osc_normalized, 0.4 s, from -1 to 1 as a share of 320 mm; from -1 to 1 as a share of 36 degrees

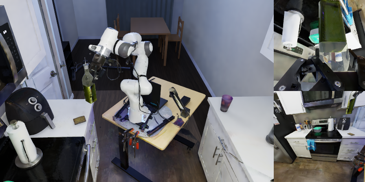R 404 -55 518, 66 -2 -75, 2 100 0, 59. Camera 1107 802 1160, -67 -48 -56, -58 81 0

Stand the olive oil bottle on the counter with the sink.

[-0.034, 0.156, -0.006, 0.001, -0.001, 0.324, 0.58]
